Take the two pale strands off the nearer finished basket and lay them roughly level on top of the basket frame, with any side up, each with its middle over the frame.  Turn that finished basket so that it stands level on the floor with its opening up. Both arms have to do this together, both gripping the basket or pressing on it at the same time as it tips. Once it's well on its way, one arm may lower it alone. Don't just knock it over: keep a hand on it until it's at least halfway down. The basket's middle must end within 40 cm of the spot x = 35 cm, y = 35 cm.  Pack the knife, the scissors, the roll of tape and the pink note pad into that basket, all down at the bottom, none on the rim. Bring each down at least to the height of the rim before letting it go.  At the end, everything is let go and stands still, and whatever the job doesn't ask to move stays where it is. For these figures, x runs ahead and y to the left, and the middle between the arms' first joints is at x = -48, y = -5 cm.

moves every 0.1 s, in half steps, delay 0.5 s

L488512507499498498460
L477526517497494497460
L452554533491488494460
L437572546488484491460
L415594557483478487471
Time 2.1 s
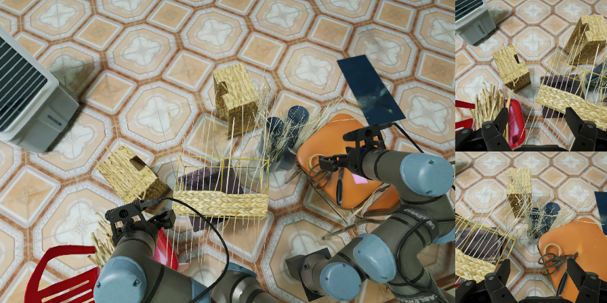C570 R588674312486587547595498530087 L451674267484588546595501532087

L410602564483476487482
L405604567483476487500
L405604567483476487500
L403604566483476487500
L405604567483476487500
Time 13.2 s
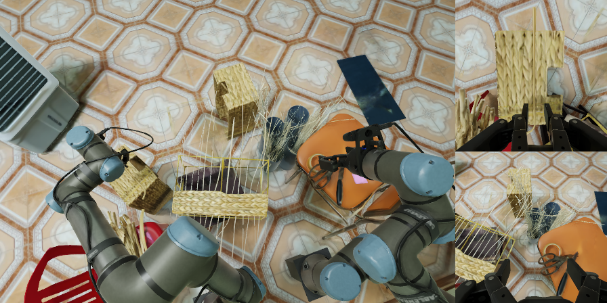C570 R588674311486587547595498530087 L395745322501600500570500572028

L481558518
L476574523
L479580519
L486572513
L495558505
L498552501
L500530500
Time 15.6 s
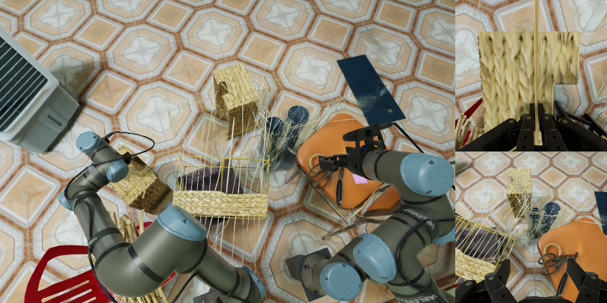C570 R588674311486587547595498530087 L391762326501600500570500572008

hold
hold
L516490496500496500492
L531482491500494500492
L565462479500486500492
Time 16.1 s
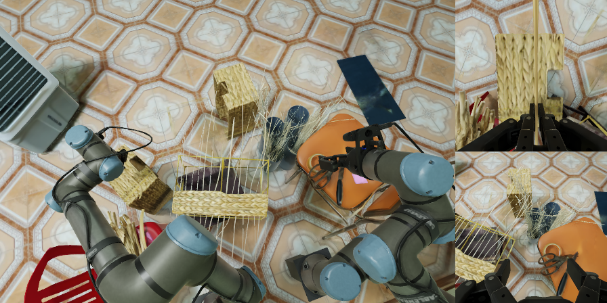C570 R588674311486587547595498530087 L394745323500600500570500572008

L587450475500482500492
L616440466500474500492
L627442462500472500492
L639448457500470500492
L641456455500470500492
L645468456500470500492
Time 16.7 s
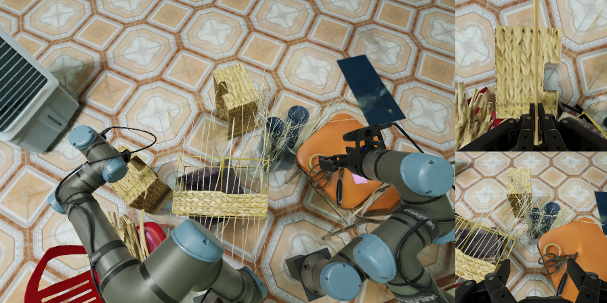C570 R588674311486587547595498530087 L401741320500600500566500576008

L646476454500472500492
L646488454500472500492
L646494454500472500492
L645498456500470500492
L648498455500470500492
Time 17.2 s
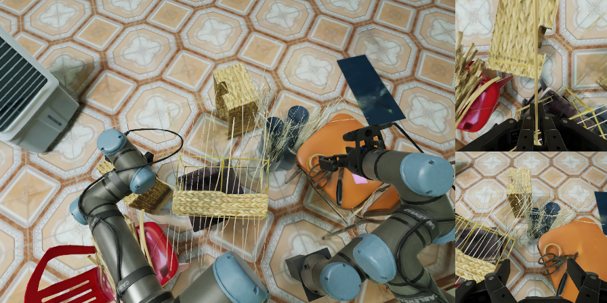C570 R588674311486587547595498530087 L431730311500600500547500588008

L648498455500472500492
L648500455502472500492
L634520460502474500492
L621542463500476500492
L572568477500486500492
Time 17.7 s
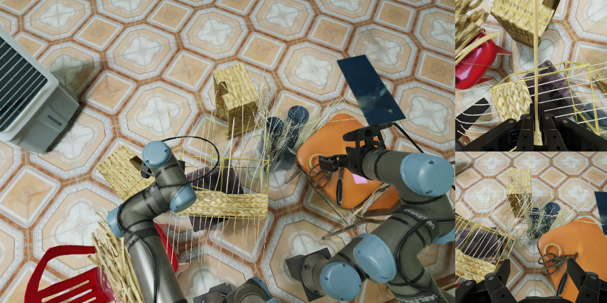C570 R588674311486587547595498530087 L464728301500600500525500597008

L532582489
L500574500
L500558500
L500528500
L500512498
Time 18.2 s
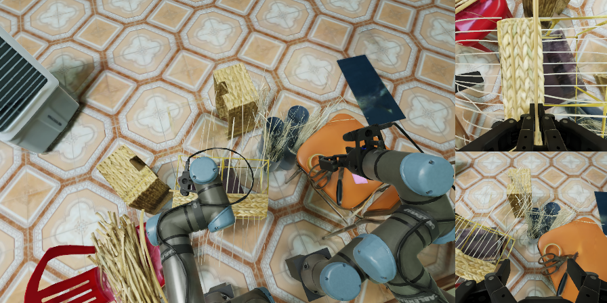C570 R588674311486587547595498530087 L494732292500600500505500600008

hold
hold
R483504502500494500460 L500500500500500500518
R464508503500490500460 L500500500500500500518
R426518508499478498460 L500482500500500500518
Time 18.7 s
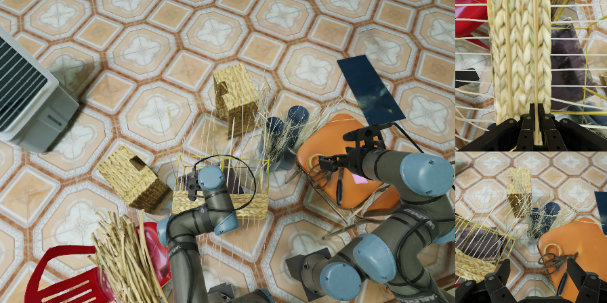C570 R588674311486587547595498530087 L496745291500600500504500600008

R402524510499472498468 L500464500500500500509
R373530513499462498483 L486428507
R362534514499458498493 L474406512
R352536516499456498500 L429416529501486494500
R353536516499456498500 L394442543505474489500
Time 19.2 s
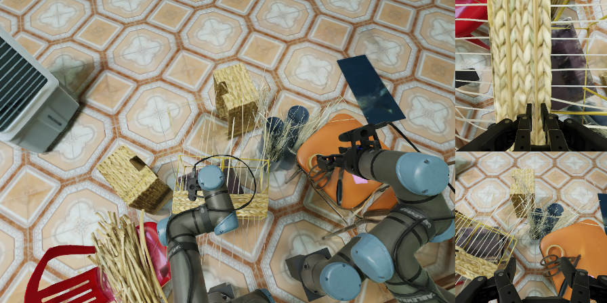C570 R582675312484587546593498536057 L496745291500600500504500600026

R352532516499456498500 L363476554506466485500
R352534514499456498500 L362490556506468485500
R352534514499456498500 L360502555505468487500
R352534514500456498500 L360502555505470487500
R352532516500454498500 L360504555505470487500
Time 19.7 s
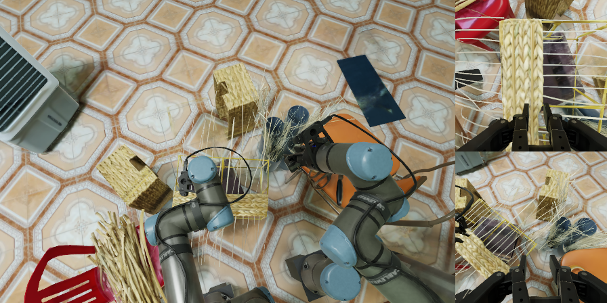C570 R551683315472588538577497564040 L485728295503600501496499600026

R352534516499456498500 L360504557506470485500
R353534516499456498500 L362516556506468485500
R352536514499456496500 L362526556506468485500
R354540513499454496500 L364542554504468484500
R356546513499454498500 L367552553505468487500
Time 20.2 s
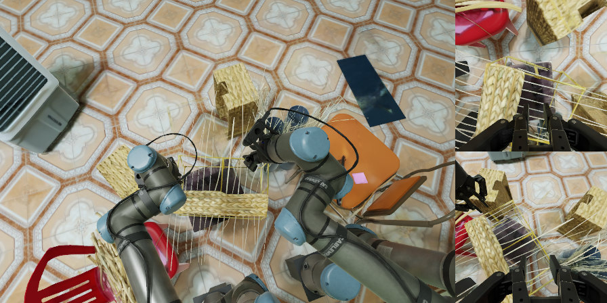C570 R521690318463589527553496585040 L457727307512599507474496596026

R363558513499454498500 L374568550505468487500
R365566513499452498500 L378576549505468487500
R371580511499452496500 L394578543505470487500
R376590510499450498500 L406576538505474487500
R388602509499452498500 L433560526504482491500
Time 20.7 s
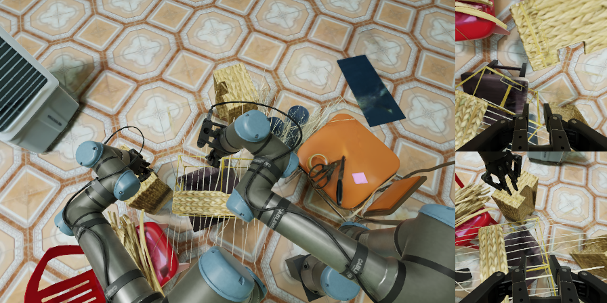C570 R487698322458590512520496598040 L425732319521597516450497587026

R395610508499452498500 L449544522501486494500
R408620505499452496500 L477520511500494498500
R415626503499454496500 L488508505
R425632504499454498500
R429636503499456498500
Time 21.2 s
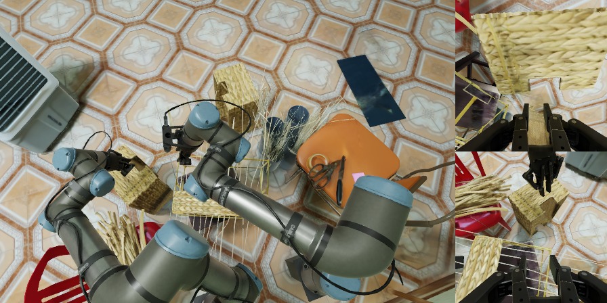C570 R455717325459591493478497597040 L399750330526593526430500572026

R437626503499458498500
R444614502499464498500
R458584502499474498500
R471562501499480498500
R486530498500490498500
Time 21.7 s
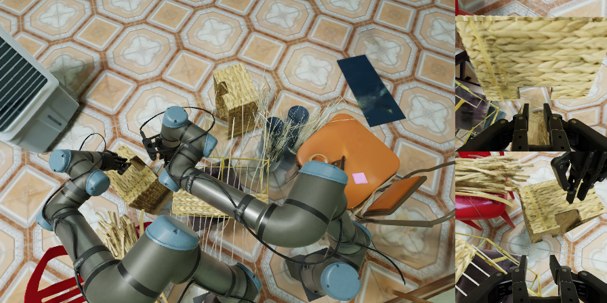C570 R438742326465592480447498585040 L396752331526593527429500570026

R494514499
hold
hold
hold
R496516493 L503518503
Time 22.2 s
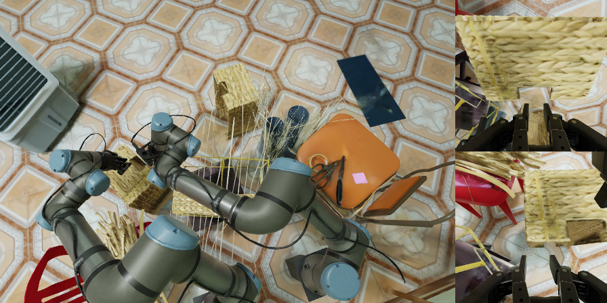C570 R428763327473592472429500570040 L396753331526593527429500570026

R491534485 L508534508
R491558471 L516564517500498500500
R495574464 L523580522
R499572463 L522576520
R500562469 L518560517
R500548477 L514542512
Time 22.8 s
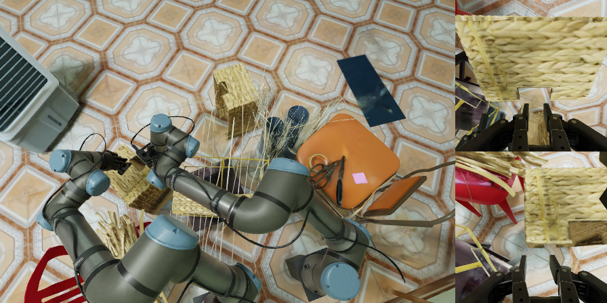C570 R427765326473592472428500570040 L396754331526593527429500570026

R497544481 L514538510
R499528489 L509522506
R500516494 L505510503
R502506499
R502506499
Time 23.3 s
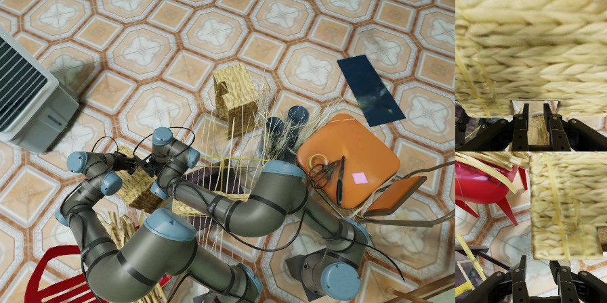C570 R426778319473592472428500570040 L400769335526593527428500569026

R502506500
hold
hold
hold
hold
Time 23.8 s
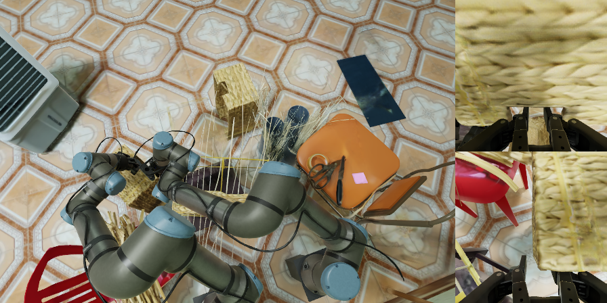C570 R425782317473592472428500570040 L401772336526593527428500569026

R500500500500498500460 L500500500500500500540
R498500501500498500460 L500500500500500500540
R498500501500500500460 L500500500500500500540
R500500500500500500476 L500500500500500500531
R500500500500500500490 L500500500500500500520
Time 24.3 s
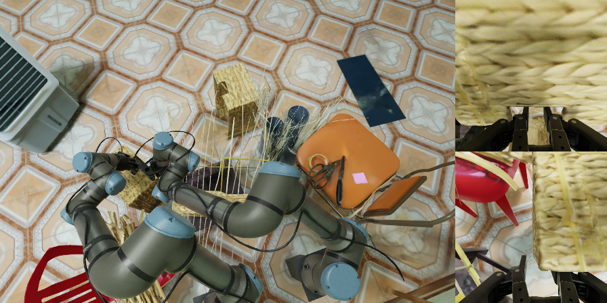C570 R425782317473592472428500570040 L401772336526593527428500569026

R500498498500500500490 L500500500500500500521
R500498500498500500490 L500500500500500500521
R500498500 L500500500500500500520
R500498500 L498500500500500500521
L498500500500500500521
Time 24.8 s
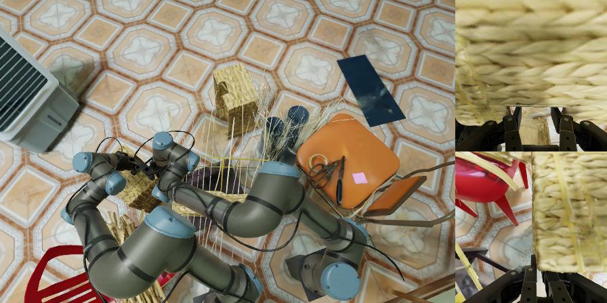C570 R425782317473592472428500569010 L401772336526593527428500569049

L498500500500500500520
R499494504 L497494503500500500521
R498486510502500499490 L496488509500500498521
R496474526507500496490 L492474523505500495521
R495466538511500490490 L491466535508500494521
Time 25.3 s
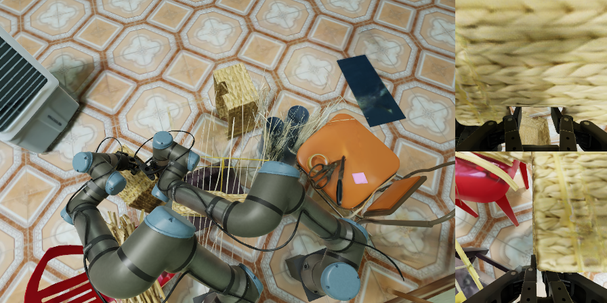C570 R425782317473592471428501569010 L401772336526593527428500569049

R495458550514500487490 L492460548513500489521
R500460558517500484490 L494464554514500487521
R507468570521500481490 L502470565517500482521
R514474576524500477490 L507478570519500482521
R521484580525500475490 L516488574521500481521
R527490581525498473490 L522494576521500481521
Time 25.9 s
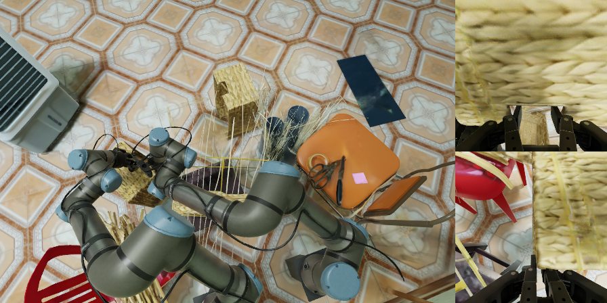C570 R424777322477594476428500569011 L400768341529591530428500569049

R533492581525498475490 L526498575521500481521
R536492579527498476490 L531496574520500478521
R539494572524500477490 L535500567519500480521
R540498564524500477490 L535506558519498482521
R541508550520500478490 L538514545517498484521
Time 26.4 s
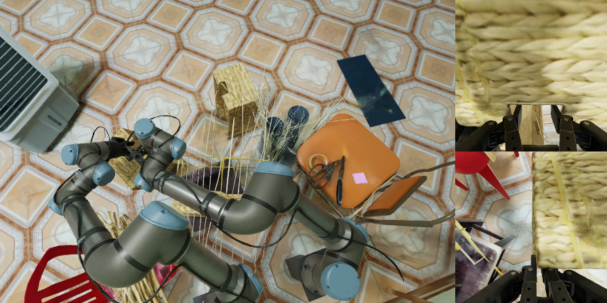C570 R428770340495600495428500569011 L401762357542580544428500569049

R542512539519500482490 L538518537516500486521
R535518523514500487490 L535522523511500488521
R533520517511500490490 L533522517508500492521
R523512508505500495490 L523516508503500497521
R516508504 L515512506502500499521
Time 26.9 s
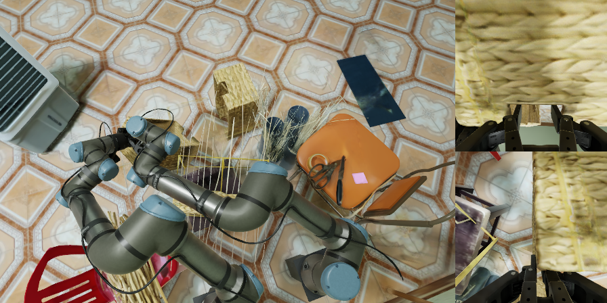C570 R436769355512599512427500569011 L408763370551567554427500569049

R506502501 L507504504502500500521
L503502503500500500521
L502500500500500500521
L500500500500500500521
L500500500500500500521
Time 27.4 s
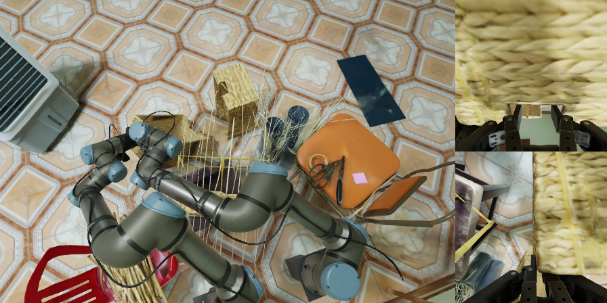C570 R443773360520596521427500569010 L415767375556559558427500569049

L500500500500500500521
L500500500500500500521
L500500500500500500521
L500500500500500500521
L500500500500500500521
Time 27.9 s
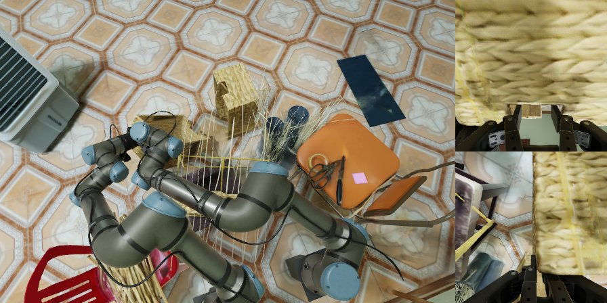C570 R444774360520596521427500569010 L415768375555559559427500569049

L500500500500500500521
L500500500500500500521
R500496500500500500530 L500500500500500500521
R500496500500500500530 L500500500500500500521
R510484511500500500530 L500500500500500500521
R517470521500500500520 L500498500500500500521
R539440543500500500508 L486504490498506501521
R554420557 L472510480497510505521
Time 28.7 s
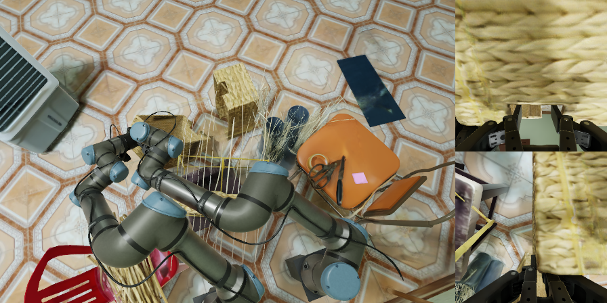C570 R444774360520596521427500569010 L415768375556559558427500569049

R576396559501504502500 L442522460491520510521
R587388547501506504500 L425532448488526514521
R603386508503520511500 L411542438485534517521
R609392478504532517500 L411548436487534517521
R610398449507540522500 L415556437487534517521
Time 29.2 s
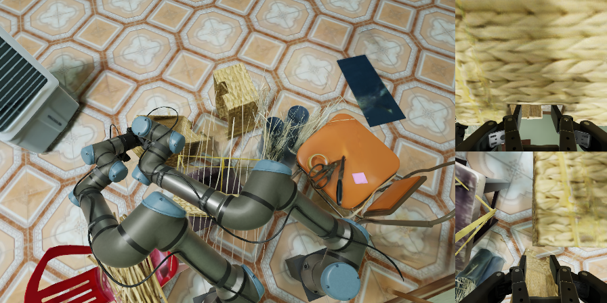C570 R448767365521596521427501569040 L414768374556560557429500570049

R607400443504538524500 L417560438489534518521
R609406435505538522500 L419564438489530520521
R609402437504538524500 L421568439491528520521
R609404437507538522500 L421574445491516520521
R609406437505538522500 L421578453491508520520
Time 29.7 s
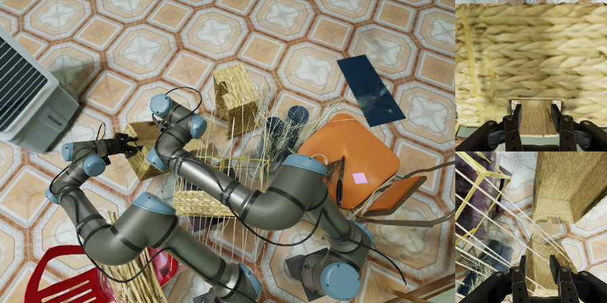C570 R472740368515597520441492580040 L394777360559572536448500586049

R609406437505540522500 L423586462491500520519
R609406437505540522500 L428590467490500522514
R608404439507538522500 L446602478490500522500
R608402439505538522500 L463610482490498522500
R606400440505538522500 L489616493495498513500
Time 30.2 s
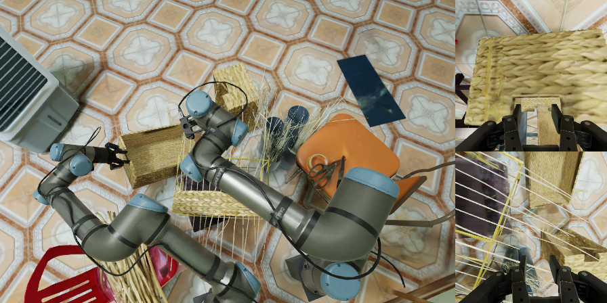C570 R495720354504598521466481592040 L378790349553582521464500593053

R606400438505538522500 L505610497
R604400440505538522500 L512588501
R604398442505538522500 L514568502
R603396444505540522500 L514552503
R603396444505538522500 L511546505
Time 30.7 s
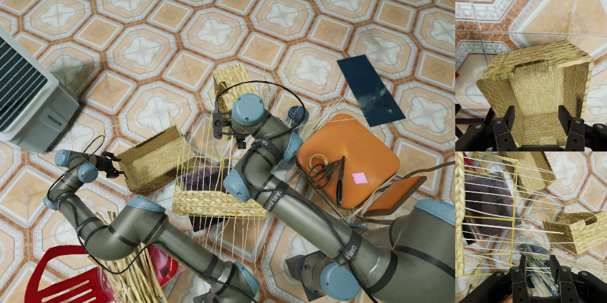C570 R522695338494596526503474597040 L364814343536592515464500593070

R601394443505538522500 L508528502
R599392445505538522500 L504514501
R599388445505540522500 L502504499
R600388447505540522500 L502502500
R600388447505538522500 L504502499
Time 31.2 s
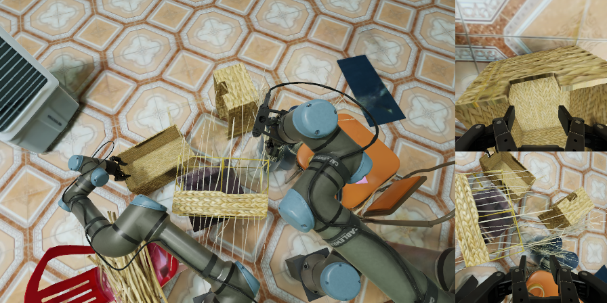C570 R546671325486593533537474589040 L366830344536592515464500593070

R598390447507538522500
R598390447507538522500 L502502499
R598390447505538522500
R600388447505538522500
R599388445505538522500
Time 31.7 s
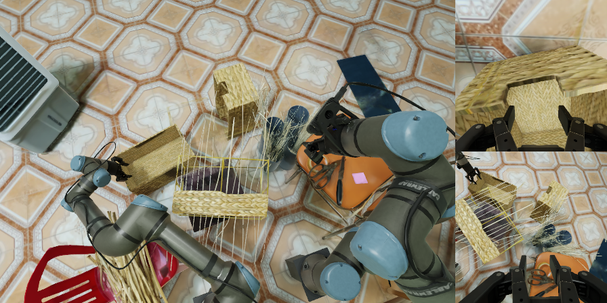C570 R566648313482589541564479574040 L366831344536592515464499593070

R593398449505536522500
R586406456503534519500
R562430466502526515500
R543450478502518509500
R519478490501508504500
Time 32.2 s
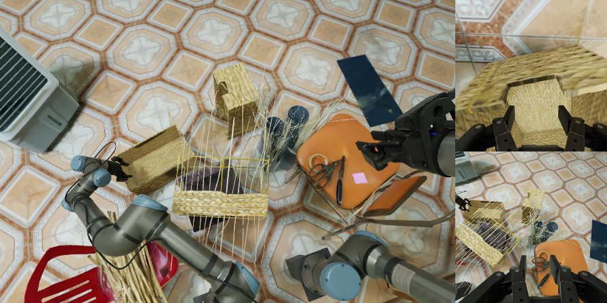C570 R589623301480584551585490551040 L367831344536592514464500593070

R509492498
hold
R499502504
R497502503
R497502503
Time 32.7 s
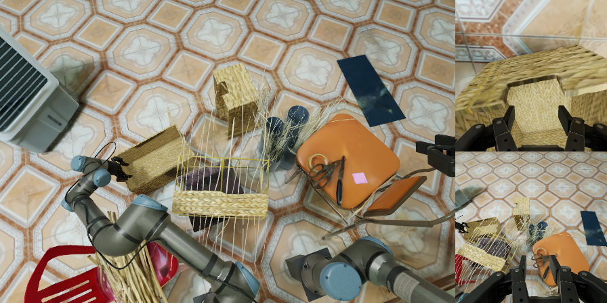C570 R605605292481580557595500532040 L367831344536592514464500593070

hold
hold
hold
L502482499500504500474
L502464499500508500474
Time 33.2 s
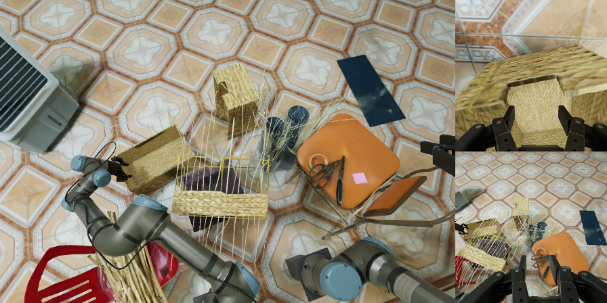C570 R605605292481580557595500531040 L367831344536592514464500593070

L505420497501514502475
L505388497503518505490
L506356493505522505500
L506346493505524505500
L510340492505526505500
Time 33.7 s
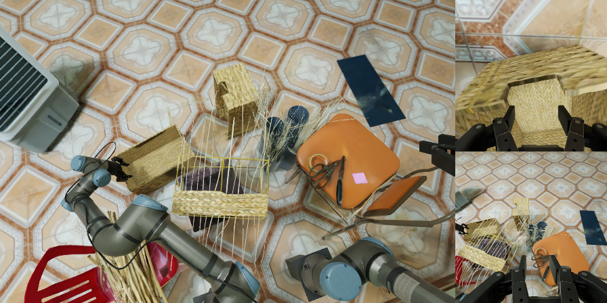C570 R605605292481580557595500531040 L367830343537592514465500594062

L516340496505528505500
L531344500505530505500
L544346505505530505500
L566356515504530507500
L581368521505530505500
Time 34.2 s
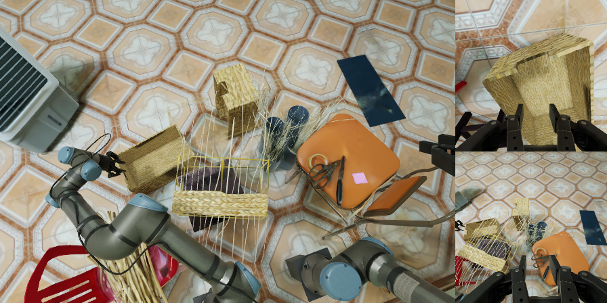C570 R605605292481580557595500531040 L369803342536593510480497598044

L604386530505530505500
L613396535505530505500
L628416541505528505500
L632426542505526505500
L637434545505526505500
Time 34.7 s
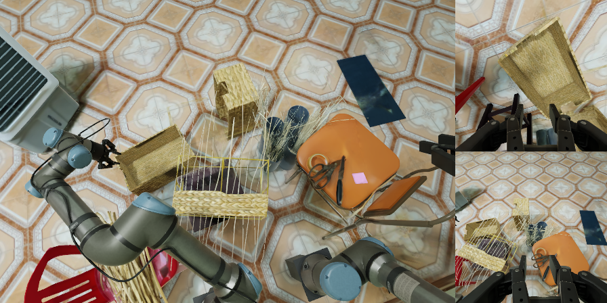C570 R605605292481580557595500531040 L378770343534594505503493600044

L635432545505526505500
L635434545505528505500
L636434543505526505500
L638436541505526505500
L641436540505526505500
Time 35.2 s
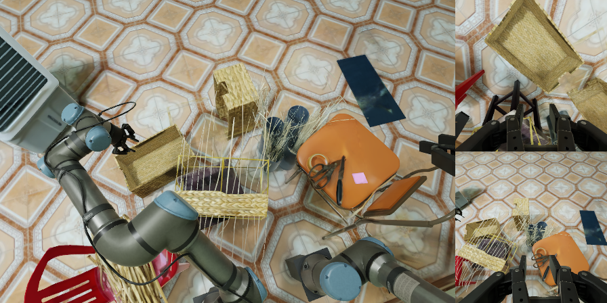C570 R605605292481580557595500531040 L409748352531595501528490596044

L644442526505528505500
L644446516505528505500
L650456495505528505500
L651464483505530505500
L650474462505530505500
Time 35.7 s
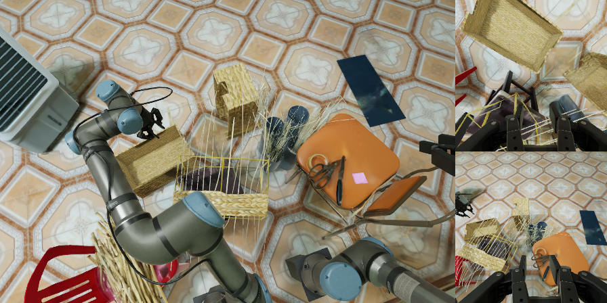C570 R605605292481580557595500531040 L437736361527596498545489588044

L646480453505528505500
L642488437505526505500
L639492432505526505500
L636496427505526505500
L638496428505526505500
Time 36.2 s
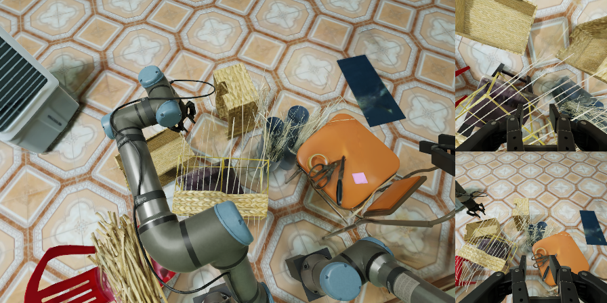C570 R605605292481580557595500531040 L471726361523597495565488575044

L638496428505526505500
L638496428505528505500
L638496428505528503500
L638496428505526503500
L638496428505526503500
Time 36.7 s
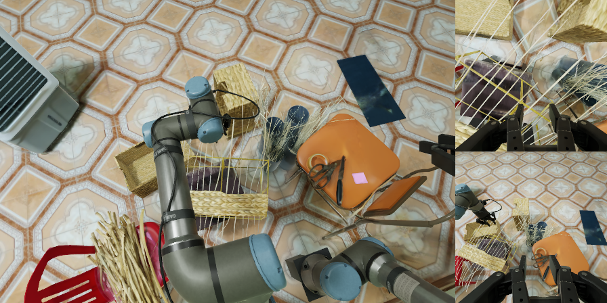C570 R605605292481580557595500531040 L503725347518598494579489560044

L638498428505526505500
L638498428505526505500
L639498430505526505500
L641500433505526505500
L642504435505526505500
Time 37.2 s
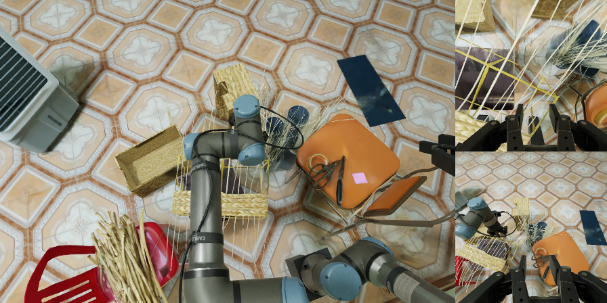C570 R605605292481580557595500531040 L535724330513599494591490541044

L643506439505526503500
L645512442503526503500
L645512448503526503500
L647514449505526505500
L646522453505526505500
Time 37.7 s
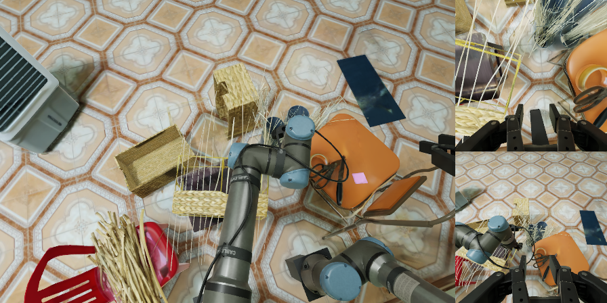C570 R605605292481580557595500531040 L570725313507600496598494519044

L644530452505526505500
L628546458503526505500
L611558462503524503500
L574556476503518503500
L551546484504512501500
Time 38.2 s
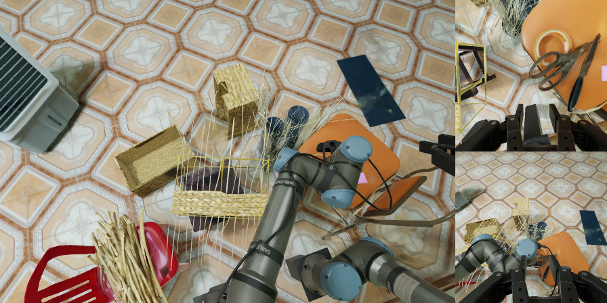C570 R605605292481580557595500531040 L600727301504600497600496500044

L522522495
L511510499
hold
hold
L502514507
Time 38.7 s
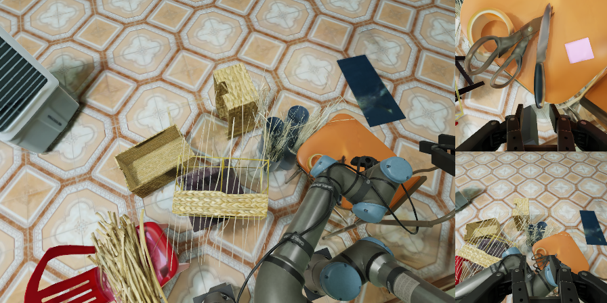C570 R605605292481580557595500531040 L625739293500600500598500482044

L503528513500498500500
L504550517
L502562515500496502500
L502558509
L499544504
L500532500
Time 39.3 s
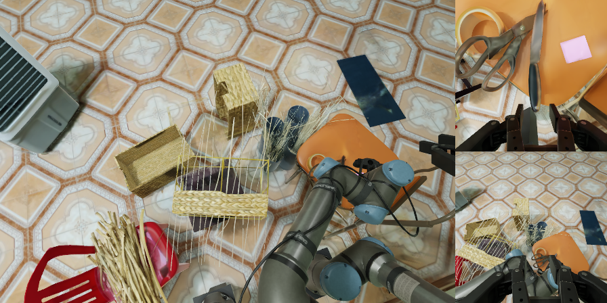C570 R605605292481580557595500531040 L627741293500600500598500481044

L500530500
L500518500
L500508500
hold
hold
